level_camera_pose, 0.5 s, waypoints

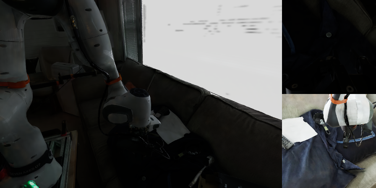R -15 554 451, -1 100 2, -95 -2 31, 28. Camera 738, -1 45 90, 100 2 0
R496638363499600502405498531028

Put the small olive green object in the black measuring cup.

R501669361500600504403499526029
